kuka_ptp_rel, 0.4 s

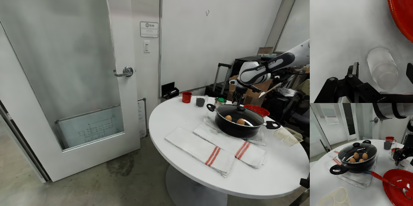R joints -37 72 16 -63 -20 133 -64, 668 -325 43, 0 0 -100, -71 71 0, 72. Camera 338 711 516, 72 -52 -46, -58 -81 1

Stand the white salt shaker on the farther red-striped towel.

PTP_REL {A1 0.11, A2 0.22, A3 -0.05, A4 0.33, A5 -0.09, A6 0.00, A7 0.03}
GRIP(32.3)
